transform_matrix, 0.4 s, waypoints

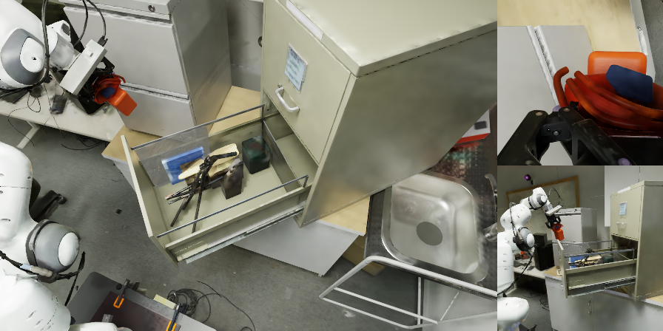R 624 209 504, 38 -12 -92, -88 24 -40, 70. Camera 168 -448 1099, 51 22 -83, 39 -92 -1
matrix: -0.268 -0.884 0.384 0.624 -0.963 0.239 -0.121 0.209 0.015 -0.402 -0.915 0.504; gripper: 0.070

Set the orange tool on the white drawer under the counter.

matrix: -0.140 -0.938 0.316 0.671 -0.985 0.099 -0.141 0.299 0.101 -0.331 -0.938 0.365; gripper: 0.030
